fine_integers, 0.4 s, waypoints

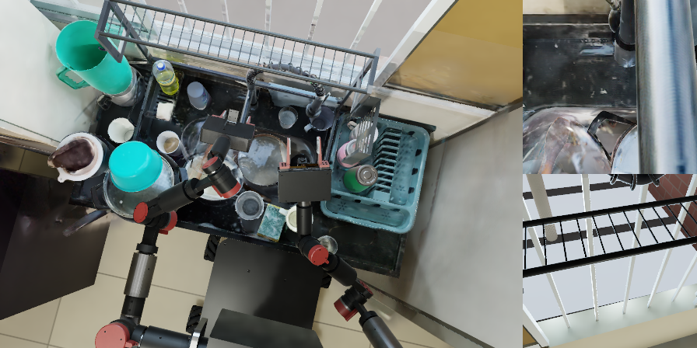R 586 27 428, 86 24 45, -26 96 -2, 70. L 656 235 251, 64 -1 -77, -1 -100 0, 70. Camera 365 88 1422, 12 3 -99, 22 -97 0
58611,2674,42796,-1618,10954,2283,7000,65619,23491,25149,29512,-151,10596,7000

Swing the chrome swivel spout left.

58611,2674,42798,-1625,10952,2272,7000,66308,25140,24670,29207,-1487,10548,7000
